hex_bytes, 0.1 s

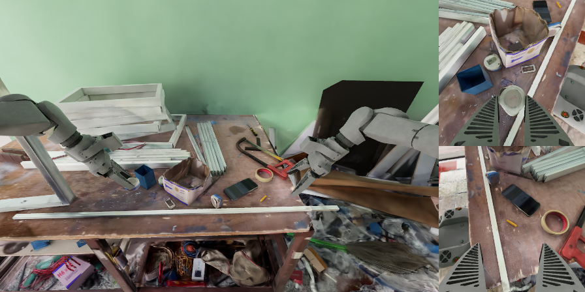R 307 526 537, -46 88 10, 22 0 98, 119. L -358 506 518, 35 91 22, 52 0 -85, 53. Base. Camera 655, 0 54 84, 100 -1 0

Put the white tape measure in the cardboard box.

8008008008058057FF0229277498128758127EDE4D800800800
